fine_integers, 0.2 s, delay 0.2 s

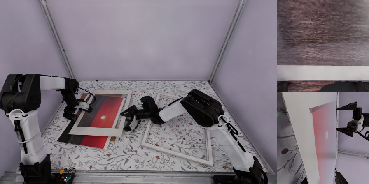R 341 113 38, 16 93 -33, 8 32 95, 29. L 369 408 17, 0 0 -100, -100 9 0, 89. Camera -179 3 650, 77 2 -63, 2 -100 -2
34050,11271,3806,2423,24793,17725,2897,36923,40781,1708,-21173,23127,14,8880

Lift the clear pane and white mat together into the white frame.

34085,12107,7136,1860,23922,18516,2952,36926,40781,1329,-21175,23138,35,8880
